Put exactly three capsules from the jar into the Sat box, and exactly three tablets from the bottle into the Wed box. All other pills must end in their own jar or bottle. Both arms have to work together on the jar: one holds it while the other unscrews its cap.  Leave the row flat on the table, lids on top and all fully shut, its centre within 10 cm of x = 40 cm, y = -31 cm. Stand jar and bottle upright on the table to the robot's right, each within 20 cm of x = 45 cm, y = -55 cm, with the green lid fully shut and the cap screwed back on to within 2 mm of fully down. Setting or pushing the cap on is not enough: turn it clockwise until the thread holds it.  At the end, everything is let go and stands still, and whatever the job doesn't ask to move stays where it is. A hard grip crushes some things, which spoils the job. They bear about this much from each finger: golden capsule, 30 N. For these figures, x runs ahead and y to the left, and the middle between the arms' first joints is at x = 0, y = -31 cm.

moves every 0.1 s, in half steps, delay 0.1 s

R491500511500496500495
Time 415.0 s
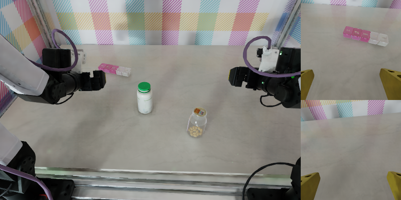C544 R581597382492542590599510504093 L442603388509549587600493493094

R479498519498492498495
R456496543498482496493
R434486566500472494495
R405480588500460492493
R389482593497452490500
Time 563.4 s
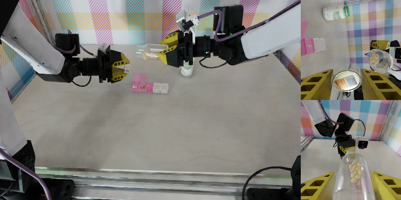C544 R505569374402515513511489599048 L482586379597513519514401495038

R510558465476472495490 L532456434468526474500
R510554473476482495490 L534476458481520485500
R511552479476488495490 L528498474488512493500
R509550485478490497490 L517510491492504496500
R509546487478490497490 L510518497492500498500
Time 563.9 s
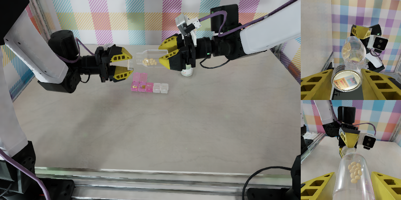C544 R505571370401516501500490600048 L487576369600500505500400508038

R507542490480492497490 L506522502492500500500
R505526490486494499490 L504526502494498500500
R502510492492496500490 L504526502494498500500
R500500496 L504526502494498500500
L504522502
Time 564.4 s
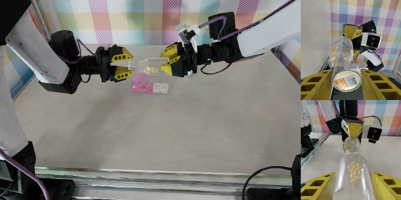C544 R506576369402517496496499600048 L487577369600500504499400510038

L504510504
L502502504
hold
L500500504
L500500504
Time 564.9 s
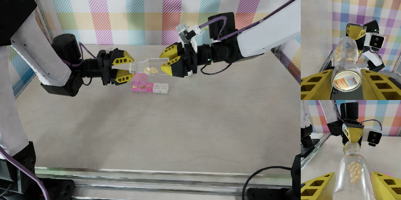C544 R506576368402517495495499600048 L488578368600500503500401511038

hold
hold
hold
hold
hold
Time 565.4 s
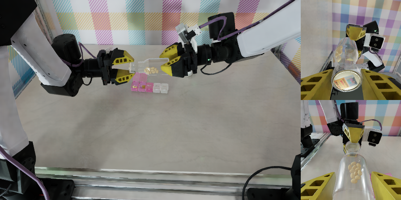C544 R506576368402517495495499600048 L488579369600500504500401511038

hold
L502504500
L506508500
L510506499
L514502501
L516498503
L518498505
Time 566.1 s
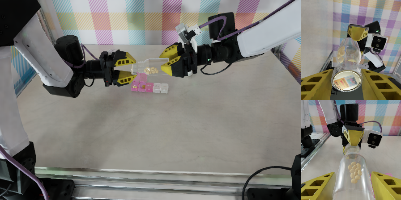C544 R506576368402517495495500600048 L489580368600500504500401513038

L520498507
L526496504
L530496500
L530498500
L524498501
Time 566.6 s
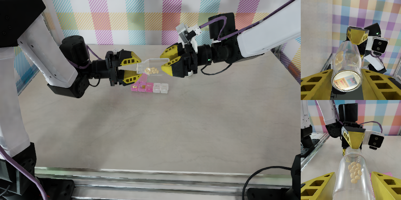C544 R506576369402517496496500600048 L493580369600500507499401512038

L522498503
L520498499502506502500
L518498497502508502500
R496498498 L516498495502508502500
R496498496 L516498493502508502500
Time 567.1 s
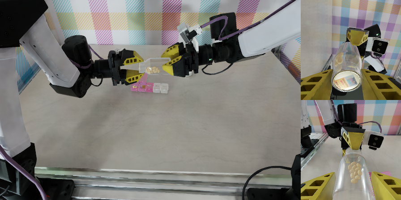C544 R507576369402517497497500600048 L494580370600500508499401512038

R496498496 L516498493500508500500
R496498496 L516498493500508500500
R496498496 L513498491500508500500
R496498496 L513498491500508500500
R496498496 L513498491500508500500
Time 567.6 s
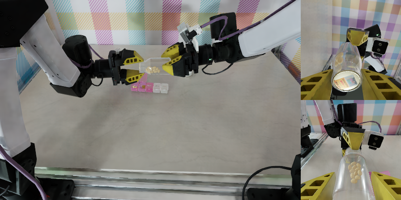C544 R507577370402517497497500600048 L495580370600500508499401512038

R496498496 L513498491538506504500
R496498494 L514498493576506505500
R496498494 L514500493607506506500
R496498494 L513500491623506507500
R496498494 L513500491633506508500
R496498494 L513500491637506508500
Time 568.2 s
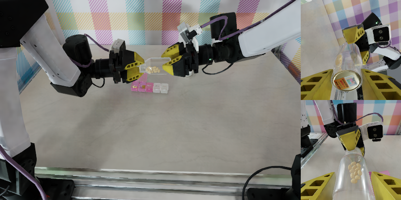C544 R507577370402517497497500600048 L495580371600500508502406465038

R496498494 L513502491639504508500
R494498492 L500500500500500500500
R494498492 L500500500500500500500
R496498492 L502500498490502499500
R496498492
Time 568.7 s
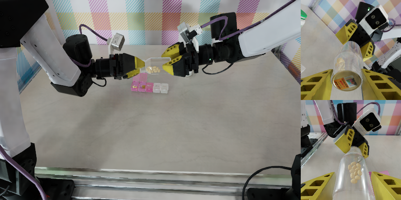C544 R507577370402517498497499600048 L495580371600500507505427432038

R496498492
R496498494 L504500498490502499500
R496498494 L506500498480502499500
R496498494 L508500498472502498500
R496498494 L510500497466502498500
R496498494 L510500497472502498500
R496498494 L510500497480502499500
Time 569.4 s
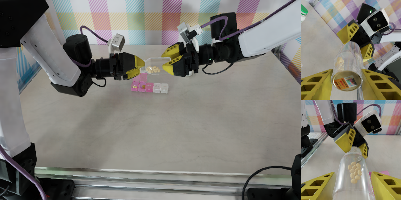C544 R507577370402517498497499600048 L495580371600500507504420440038

R496498494 L510500497488502499500
R496498494 L510500497492502498500
R496498494 L510500497494502500500
R496498492 L510500497
R496498492 L510500497
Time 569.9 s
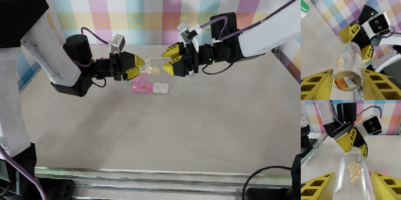C544 R507577370402517498498499600048 L495580371600500508504417444038

R496498492 L510500497
R496498492 L510500497518502501500
R496498492 L510500497540502504500
R496498492 L512500497560502504500
R496498492 L512500497572500506500
R496498492 L512500497578500505500
R496498492 L500500500500500500500
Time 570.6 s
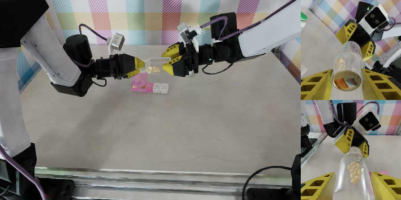C544 R507577370402517498498498600048 L495580371600499508505432427038

R496498492 L500500500500500500500
R496498492
R496498492
R496498492
R496498492 L502500500492504498500
R496498492 L504500500486510497500
R496498492 L506500498484512497500
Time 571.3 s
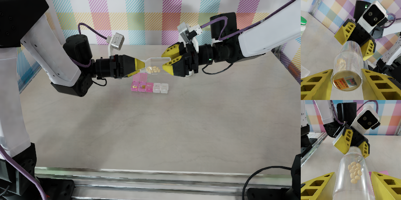C544 R507577370402517498498499600048 L495580371600499508505435424038

R496498492 L506498498482514495500
R495496490 L506496496486512497500
R495496488 L506496496490510499500
R495494486500494502490 L506494494494508498500
R495494486500494502490 L506494494498508498500
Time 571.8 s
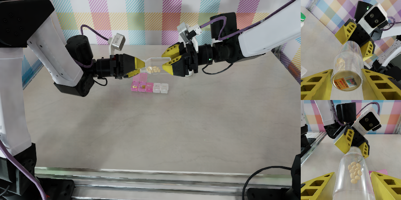C544 R508577371402518500499499600048 L495580372600498505502429430038

R495494486500494502490 L506494494498508498500
R495494486500494502490 L506494494500508500500
R495494486500494502490 L506494494500506500500
R495494486500494502490 L506494494502506500500
R495494486500494502490 L506494494500506500500
R495494486500494502490 L506494494500506500500
R495494486500494502490 L506494494522506501500
R495494486500494502490 L506494494542506499500
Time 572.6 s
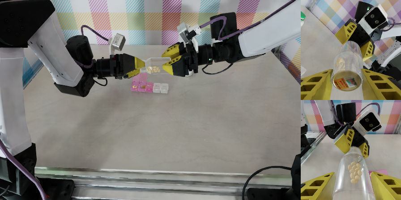C544 R508577371402518500500499600048 L495580372600498505502428430038

R495494486500494502490 L506494494560504500500
R495494486500494502490 L506494494572504502500
R495494486500494502490 L506494494578504501500
R495494486498494502490 L500500500500500500500
R495494486494494502490 L500500500500500500500
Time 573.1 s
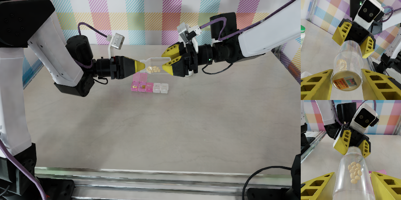C544 R507577371402519500499497600048 L495580372600498504503449414038

R495494486494494502490
R495494486496494502490
R495494486496494502490
R495494486496494502490 L500500498510502499500
R495494486496494502490 L500500498522504499500
R495494486496494502490 L500500498534504500500
R495494486496494502490 L500500498544506499500
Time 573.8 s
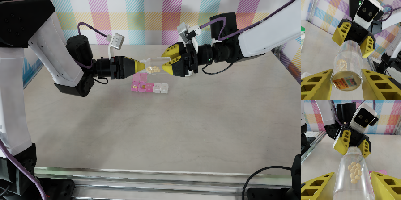C544 R507577371402519500499498600048 L495580372600497504502450413038

R495494486496494502490 L502500498550504499500
R495494486496494502490 L502500498554502499500
R495494486496494502490 L502500498554502501500
R495494486496494502490 L500500498554502501500
R497494486494494502490 L502500498544502501500
